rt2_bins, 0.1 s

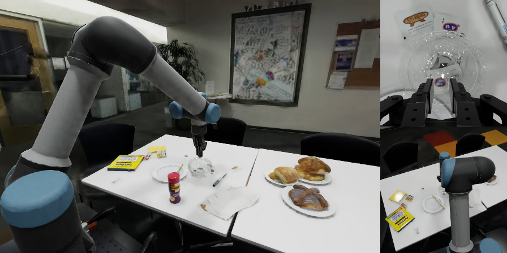R 649 7 117, 0 0 -100, -54 -84 0, 19. Camera -94 -457 527, 78 55 -29, 56 -83 -3

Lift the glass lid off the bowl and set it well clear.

0 128 128 130 128 128 128 255
